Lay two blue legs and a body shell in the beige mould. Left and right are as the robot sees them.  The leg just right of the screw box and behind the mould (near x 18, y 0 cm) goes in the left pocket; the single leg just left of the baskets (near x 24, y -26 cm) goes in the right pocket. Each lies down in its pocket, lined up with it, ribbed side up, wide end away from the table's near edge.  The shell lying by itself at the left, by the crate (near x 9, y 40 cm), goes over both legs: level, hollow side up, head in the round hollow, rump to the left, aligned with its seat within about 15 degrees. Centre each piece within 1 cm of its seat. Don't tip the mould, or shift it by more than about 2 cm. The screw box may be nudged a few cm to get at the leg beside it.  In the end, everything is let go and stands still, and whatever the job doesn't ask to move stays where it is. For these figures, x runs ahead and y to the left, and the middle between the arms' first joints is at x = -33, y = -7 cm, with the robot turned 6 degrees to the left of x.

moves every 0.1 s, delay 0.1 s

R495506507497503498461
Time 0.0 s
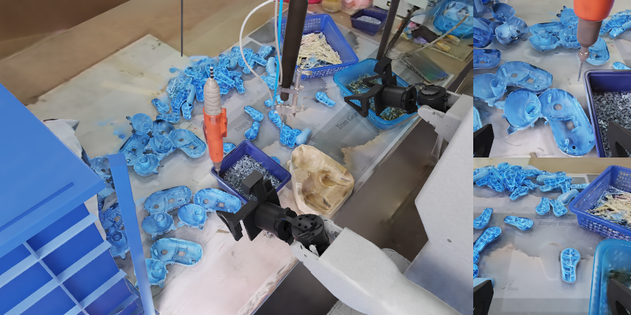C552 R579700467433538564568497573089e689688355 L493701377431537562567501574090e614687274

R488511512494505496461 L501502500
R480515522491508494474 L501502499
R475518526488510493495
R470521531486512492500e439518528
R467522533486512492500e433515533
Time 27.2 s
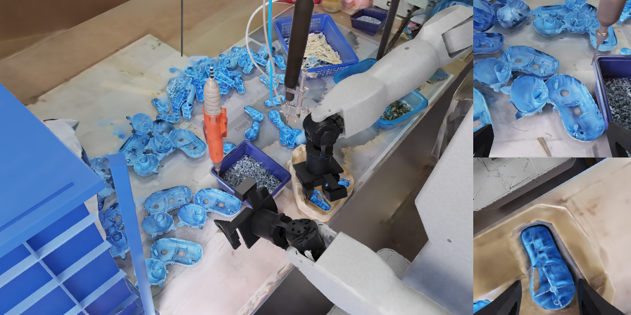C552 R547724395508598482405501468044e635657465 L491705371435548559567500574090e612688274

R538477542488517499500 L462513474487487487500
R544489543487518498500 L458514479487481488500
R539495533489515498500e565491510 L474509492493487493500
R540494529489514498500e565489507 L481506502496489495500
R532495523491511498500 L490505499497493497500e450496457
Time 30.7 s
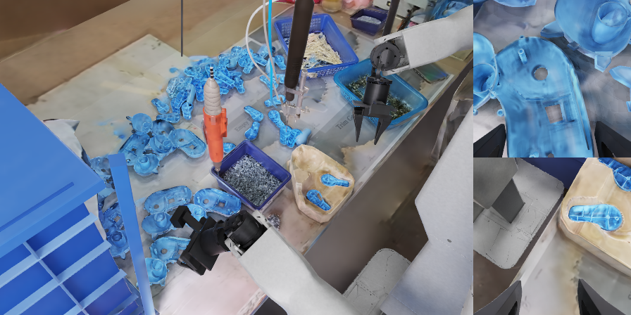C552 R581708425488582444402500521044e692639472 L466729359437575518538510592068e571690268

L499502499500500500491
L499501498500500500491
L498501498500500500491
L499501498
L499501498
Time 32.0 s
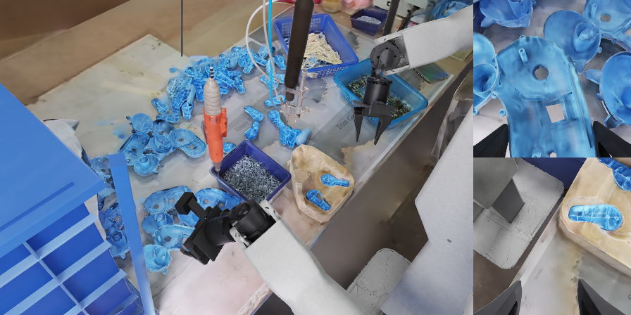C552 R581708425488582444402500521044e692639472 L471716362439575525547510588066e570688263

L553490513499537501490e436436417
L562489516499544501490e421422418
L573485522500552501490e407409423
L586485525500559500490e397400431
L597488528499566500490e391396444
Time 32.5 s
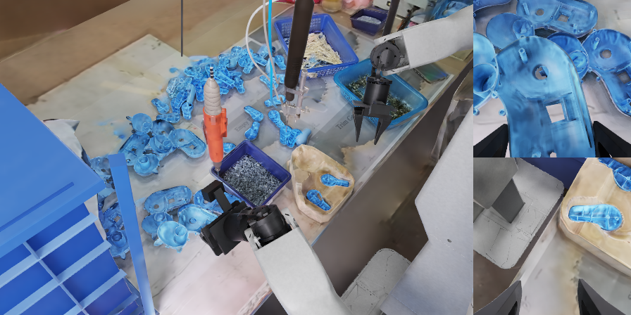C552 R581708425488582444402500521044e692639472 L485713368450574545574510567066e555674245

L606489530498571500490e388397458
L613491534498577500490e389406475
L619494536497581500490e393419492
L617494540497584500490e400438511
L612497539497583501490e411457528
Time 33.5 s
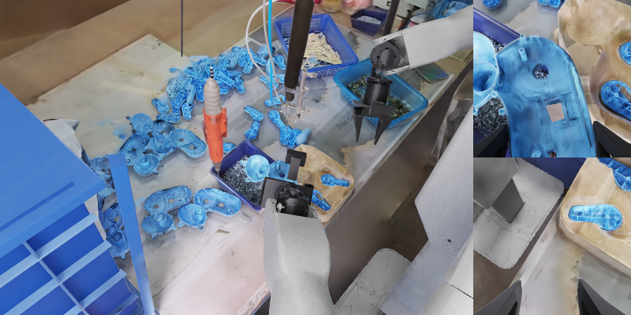C552 R581708425488582444402500521044e692639472 L527711391510572569597509477066e523658246

L580510537495570505490e456518584
L565508529495559506490e462514573
L550506521496549506490e468510562
L536504515496538506490e474507550
L522501512498527506490e480504538
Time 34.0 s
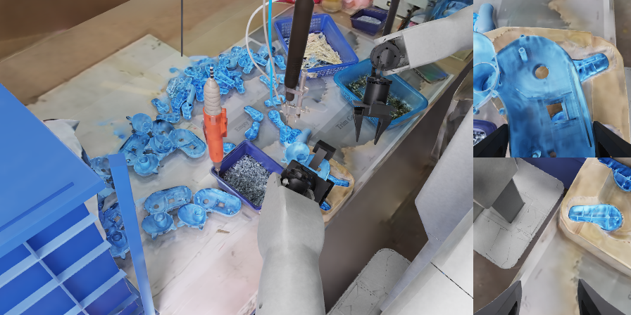C552 R581708425488582444402500521044e692639472 L545714399539573556576508436066e516661260

L509497510499516504490e486502525
L499493510501505502490
L497493507
L500497502
L501498501
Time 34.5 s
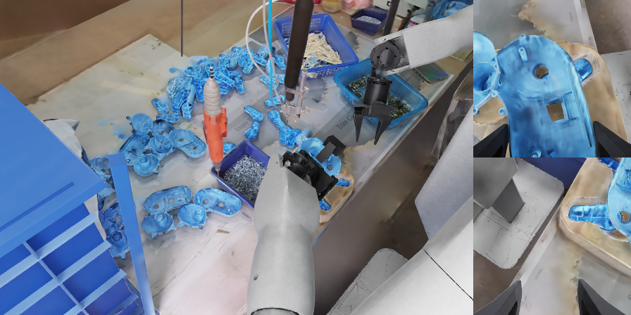C552 R581708425488582444402500521044e692639472 L549714402546575547563510423066e512662269

L500497502
L500498501
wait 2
L499506501501503500490
L498512500501504501490
L496515500500504501490
L496510501501503501490
L498504503
L499505501
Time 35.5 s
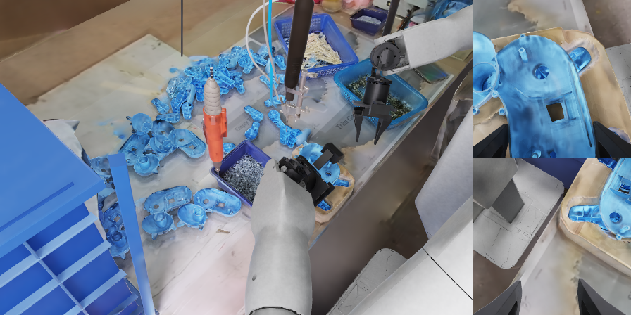C552 R581708425488582444402500521044e692639472 L548719401548575545558511420066e512663269

L500506501
L500508501
L500508501
L500506501500501500490
L500503501500501500514
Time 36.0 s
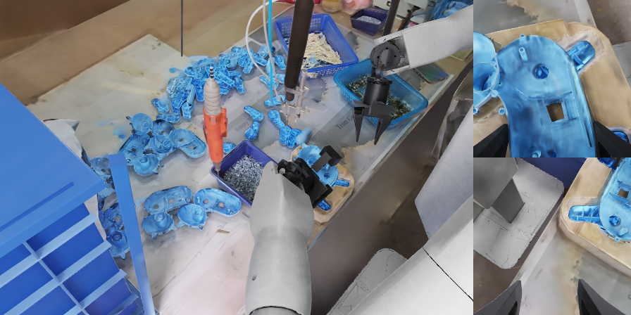C552 R581708425488582444402500521044e692639472 L547722401548575545558512419066e512663270

L500501501500500500510
L501500501500500500507
hold
hold
hold
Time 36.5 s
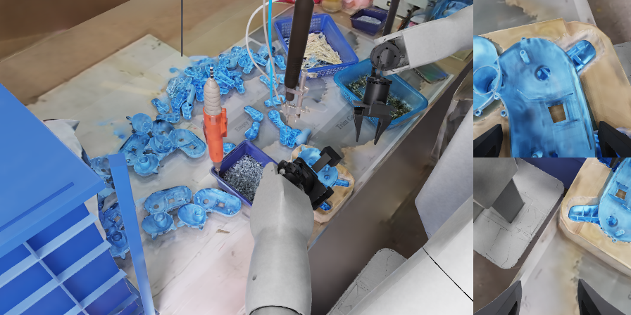C552 R581708425488582444402500521044e692639472 L547722402548575545558512419075e512663270

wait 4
L500488499
L500476499
L495461492
L486452487
L477459476
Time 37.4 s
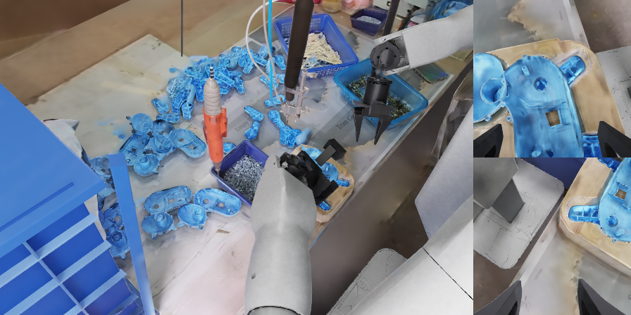C552 R581708425488582444402500521044e692639472 L547710400549575545557511419075e510659267

L476469469
L480480472
L485486477
L494493488
L501498494
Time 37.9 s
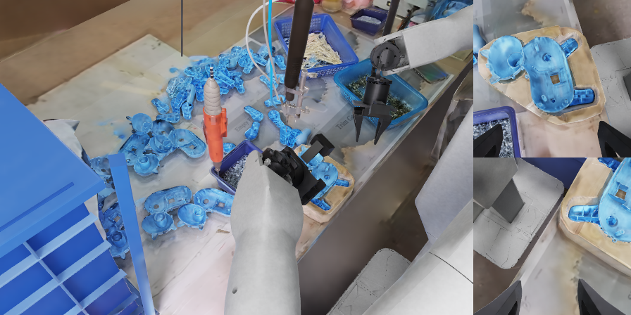C552 R581708425488582444402500521044e692639472 L537699390547576546558513420075e505647258

L502500499
hold
hold
L502500499
hold
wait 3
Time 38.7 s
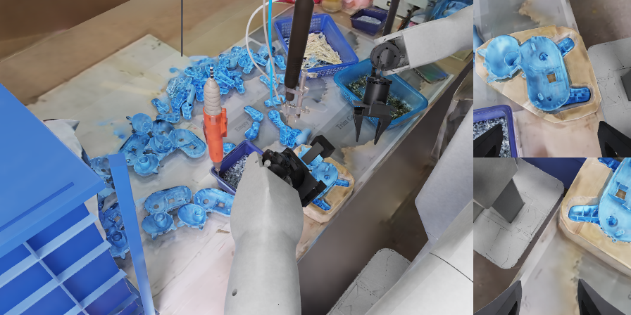C552 R581708425488582444402500521044e692639472 L537699389547576545558512419075e505646257

hold
hold
hold
hold
hold
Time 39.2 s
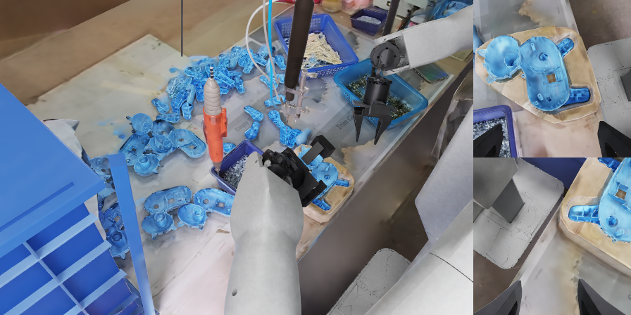C552 R581708425488582444402500521044e692639472 L538698389547576545558512419075e505646256

hold
hold
hold
hold
hold
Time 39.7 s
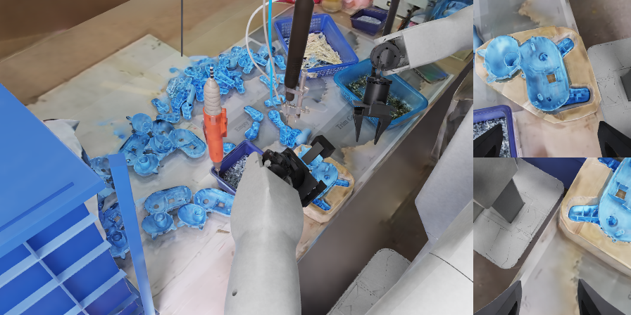C552 R581708425488582444402500521044e692639472 L538698389547576545558512419075e505646256

done
